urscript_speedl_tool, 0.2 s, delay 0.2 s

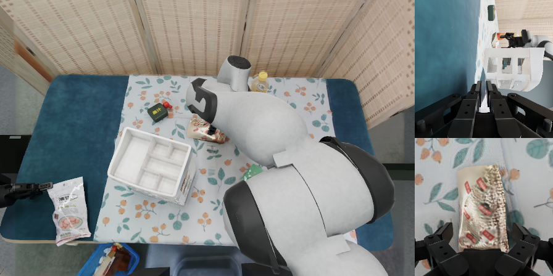R 13 813 415, -22 97 -10, 23 15 96, 85. L -577 802 162, 93 21 29, 20 -98 6, 8. Camera 869, -1 92 40, 100 1 0

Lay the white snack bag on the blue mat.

speedl(in_tool([-0.019, 0.011, 0.076, 0.01, -0.03, -0.04]), a=5) # right
rq_move(1) # right
speedl(in_tool([0.000, -0.007, 0.000, 0.37, 0.00, 0.00]), a=5) # left
rq_move(100) # left
